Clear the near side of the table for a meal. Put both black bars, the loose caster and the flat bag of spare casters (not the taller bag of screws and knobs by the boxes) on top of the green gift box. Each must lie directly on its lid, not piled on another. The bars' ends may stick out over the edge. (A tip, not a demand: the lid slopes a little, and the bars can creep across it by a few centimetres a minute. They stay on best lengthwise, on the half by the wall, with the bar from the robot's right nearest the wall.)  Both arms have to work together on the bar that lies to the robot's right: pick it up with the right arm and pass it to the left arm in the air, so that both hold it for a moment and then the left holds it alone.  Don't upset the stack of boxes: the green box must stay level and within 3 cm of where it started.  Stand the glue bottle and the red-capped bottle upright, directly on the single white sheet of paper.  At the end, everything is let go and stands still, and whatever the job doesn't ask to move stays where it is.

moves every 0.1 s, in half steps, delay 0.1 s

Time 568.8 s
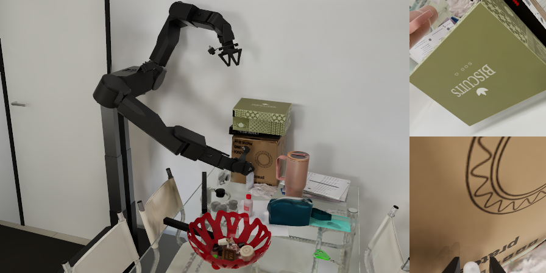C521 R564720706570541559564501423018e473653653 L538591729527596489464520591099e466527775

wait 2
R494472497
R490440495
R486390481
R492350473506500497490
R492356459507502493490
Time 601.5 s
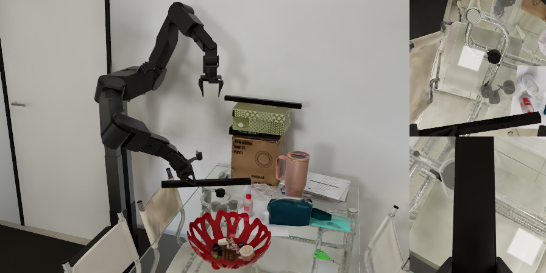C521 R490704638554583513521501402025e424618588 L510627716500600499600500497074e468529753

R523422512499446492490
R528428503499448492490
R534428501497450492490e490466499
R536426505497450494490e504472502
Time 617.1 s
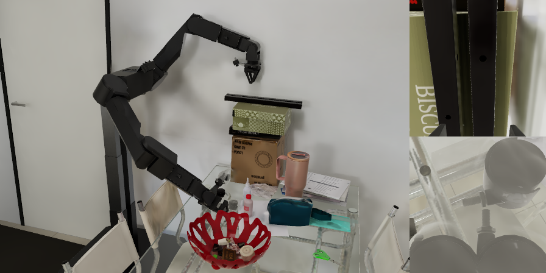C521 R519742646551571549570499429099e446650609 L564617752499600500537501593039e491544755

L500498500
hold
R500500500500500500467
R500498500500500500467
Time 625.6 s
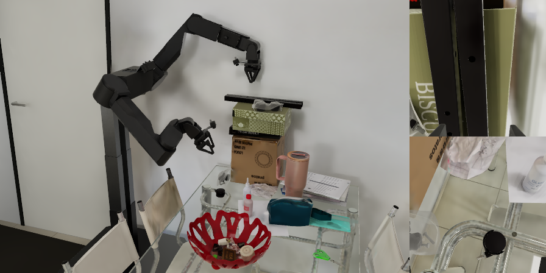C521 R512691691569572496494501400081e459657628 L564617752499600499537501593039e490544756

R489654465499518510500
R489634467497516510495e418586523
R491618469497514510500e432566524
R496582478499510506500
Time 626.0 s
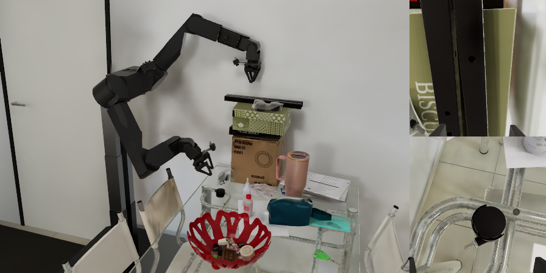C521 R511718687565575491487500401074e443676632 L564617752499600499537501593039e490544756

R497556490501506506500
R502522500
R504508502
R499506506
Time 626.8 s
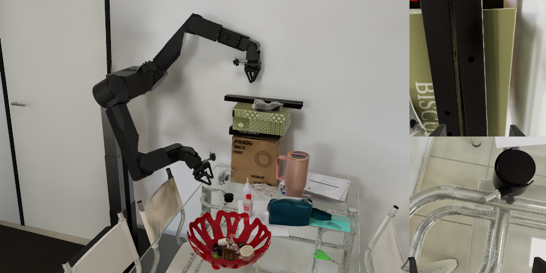C521 R510727684564576489483500401073e437681634 L564617752499600499537501593039e490544756

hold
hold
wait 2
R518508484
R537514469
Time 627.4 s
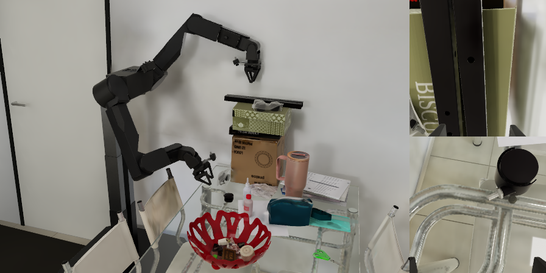C521 R511727685563577490484501401073e437681634 L564617752499600499537501593039e490544756

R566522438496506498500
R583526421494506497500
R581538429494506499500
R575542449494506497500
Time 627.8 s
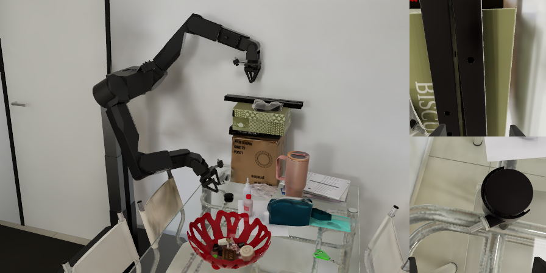C521 R521734677563577491484501401073e438680634 L564617752499600499537501593039e490544756

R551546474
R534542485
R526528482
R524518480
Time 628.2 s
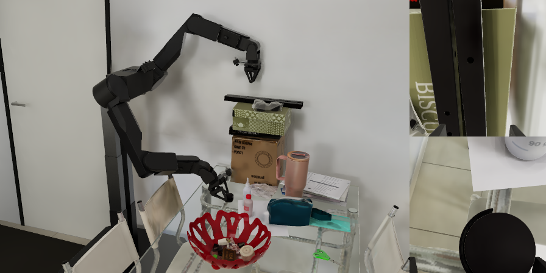C521 R529743674563577490483500401073e442680638 L564617752499600499537501593039e490544756

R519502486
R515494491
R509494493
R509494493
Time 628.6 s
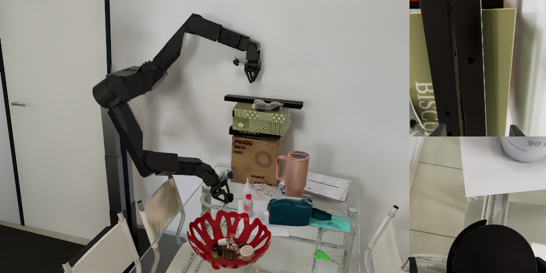C521 R531745672563577489482500402073e444680640 L564617752499600499537501593039e490544756

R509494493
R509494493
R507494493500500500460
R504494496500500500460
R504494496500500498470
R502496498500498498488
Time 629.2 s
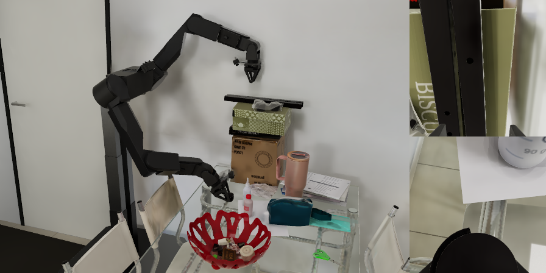C521 R532745672563577488482500402041e444680640 L564617752499600499537501593039e490544756

R500498498500500500488
R500498498500500500488
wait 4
R500470498
R500440498
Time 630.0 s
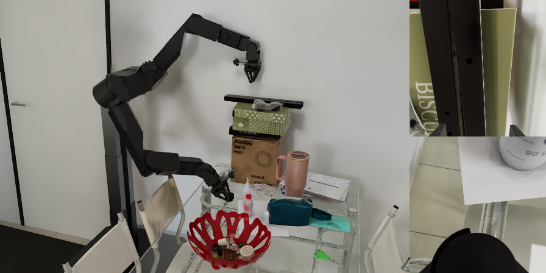C521 R532744672562578488482500402041e444679639 L564617752499600499537501593039e490544756

R503388506498496496490
R503358512499492494490
R495344536503484492490
R486348545503482492490
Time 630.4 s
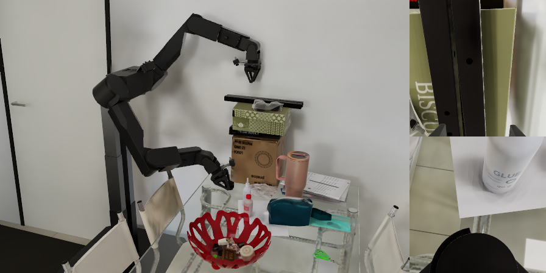C521 R532724670561578487481499402041e447673632 L564617752499600499537501593039e490544756

R475356556501478494490
R466360561500476496490
R466360563501474494490
R464362559501474494490
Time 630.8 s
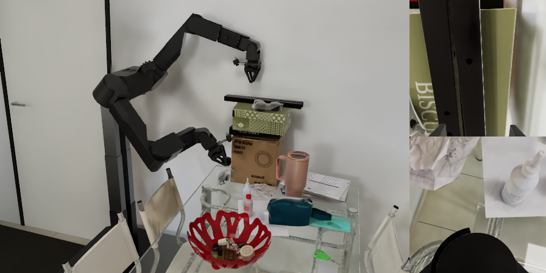C521 R527696679562578495492500400041e454660625 L564617752499600499537501593039e490544756

R463364557500476496490
R463364555498476496490
R465364557499474494490e556376499
R462364563501474494490e555366509
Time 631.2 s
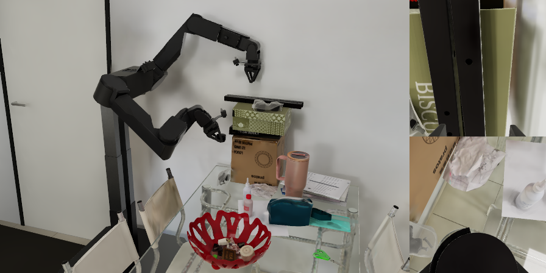C521 R521670687562578503505500400041e463642623 L564617752499600499537501593039e490544756

R467360573499472494490
R473368580500470496490
R502378585502470496490
R528382585502470496490e530406543
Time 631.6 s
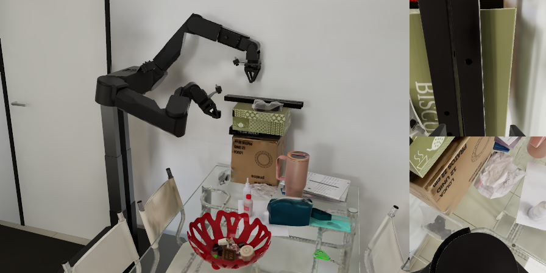C521 R516643700562577513522499403041e472619626 L564617752499600499537501593039e490544756

R573420585502476498490e531432553
R612442574499480494490
R626486570504484504490
R631514562503488506490e530494571
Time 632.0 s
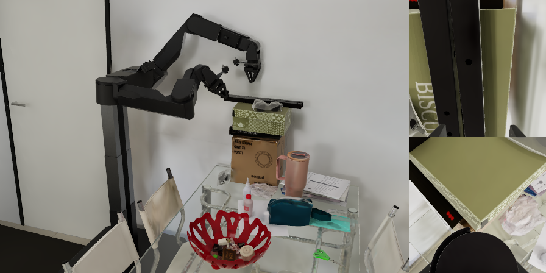C521 R529626717561575527545496411041e478607635 L564617752499600499537501593039e490544756

R612530544503494508490e524494562
R596536529498498504490
R557550515
R524570506
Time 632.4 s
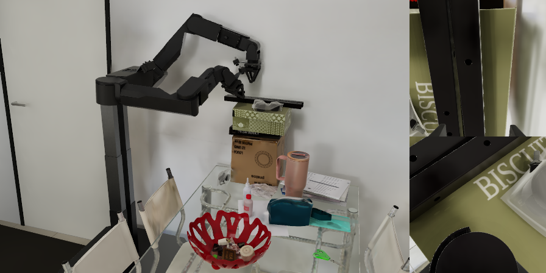C521 R549629727557575533552499414041e482607645 L564617752499600499537501593039e490544756

R502564502
R496558502497500506490
R498532502
R500518502
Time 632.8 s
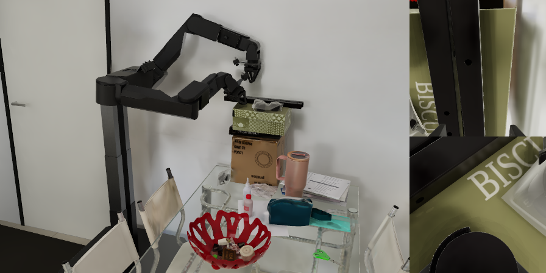C521 R551637727556576533551499414041e482611647 L564617752499600499537501593039e490544756

R500514502
R500514502
R500514502
R500514502
R500514502
R500510502
R498504504
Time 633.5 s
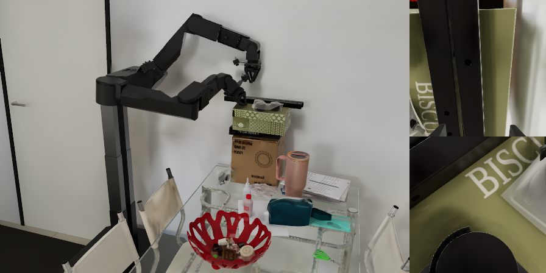C521 R551639727556576532551499414041e482612647 L564617752499600499537501593039e490544756

hold
hold
hold
hold
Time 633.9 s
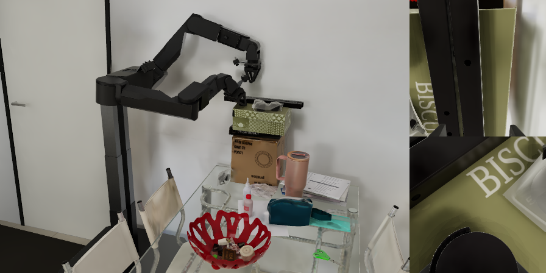C521 R551639727556576532551499414041e483612647 L564617752499600499537501593039e490544756

hold
R500500500500498500520
R500500500502500500520
R500500498502502500515
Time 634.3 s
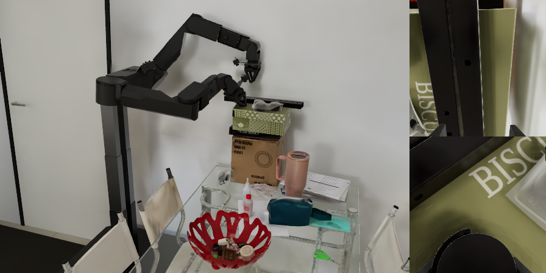C521 R551639728556576533552499414050e483612648 L564617752499600499537501593039e490544756

hold
hold
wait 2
R491474491
R479446486
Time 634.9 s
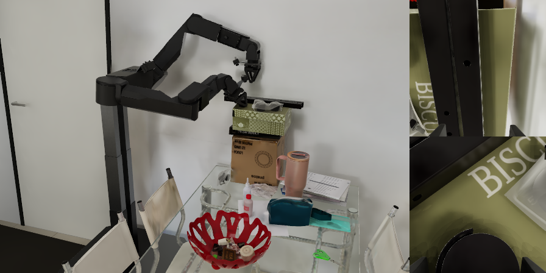C521 R550640727555577532551499414058e482611647 L564617752499600499537501593039e490544756

R454416472500498498506
R440394452501498494506
R431414440501498492500
R423446441e463458422
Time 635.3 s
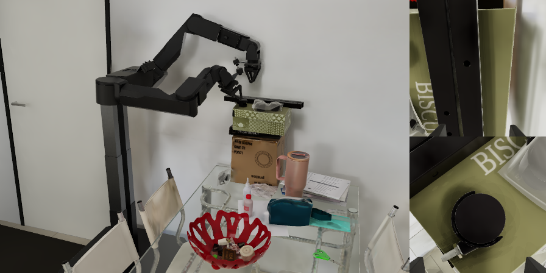C521 R542627721555577532550500414063e480606641 L564617752499600499537501593039e490544756

R435472460e467464441
R457476470496496496500
R477484488
R489492493
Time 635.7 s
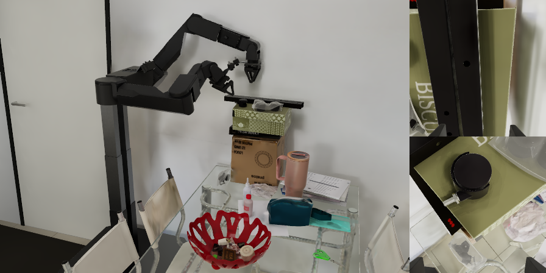C521 R532622715555577533551500414064e475601631 L564617752499600499537501593039e490544756

R497492492
R497494492
R499494494
R498496498
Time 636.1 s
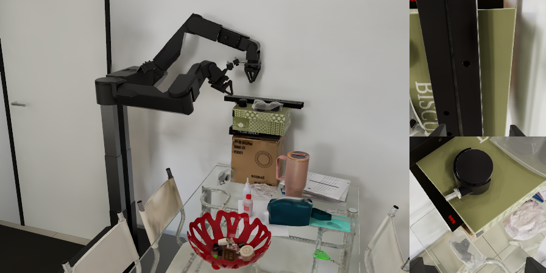C521 R531622714555577533552500414064e475601630 L564617752499600499537501593039e490544756

hold
hold
hold
hold
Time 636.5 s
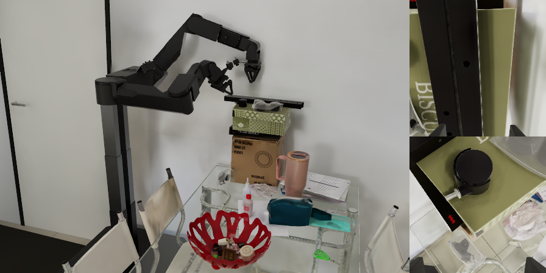C521 R530621714555577533552500414064e474600630 L564617752499600499537501593039e490544756

hold
hold
hold
hold
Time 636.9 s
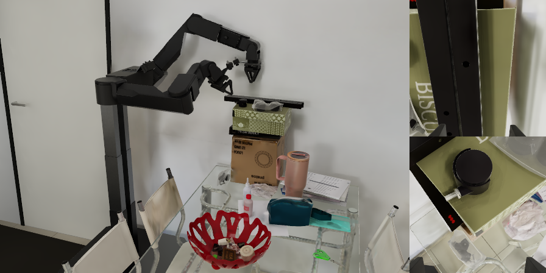C521 R530621714555577533552500414064e474600630 L564617752499600499537501593039e490544756

hold
hold
hold
hold
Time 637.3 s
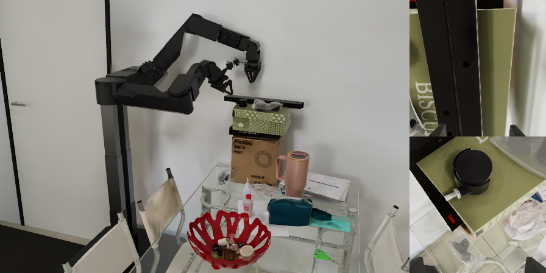C521 R530621714555577533552500414064e474600630 L564617752499600499537501593039e490544756

done
